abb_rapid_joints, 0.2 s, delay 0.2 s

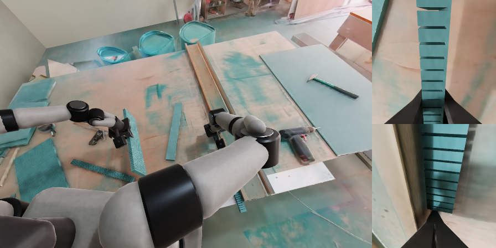R joints -63 45 -87 -76 -92 -37 -19, 446 -296 8, 28 -14 -95, -27 94 -22, 0. L joints -81 59 -96 -107 -17 -22 -48, 334 138 131, -3 -20 -98, -47 87 -16, 16. Camera 41 -221 733, 53 12 -84, 8 -99 -9
T_ROB_R: MoveAbsJ [-62.6,45.4,-87.2,-76.1,-92.5,-37.0,-18.8], vmax, fine, tool0;
T_ROB_R: g_MoveTo 0.0;
T_ROB_L: MoveAbsJ [-81.4,59.3,-95.9,-107.4,-16.5,-21.5,-47.6], vmax, fine, tool0;
T_ROB_L: g_MoveTo 15.9;

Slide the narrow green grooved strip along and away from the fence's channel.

T_ROB_R: MoveAbsJ [-65.7,48.0,-88.3,-79.6,-90.8,-38.6,-19.6], vmax, fine, tool0;
T_ROB_L: MoveAbsJ [-82.9,61.4,-96.2,-106.1,-16.0,-23.9,-50.5], vmax, fine, tool0;
T_ROB_L: g_MoveTo 1.7;
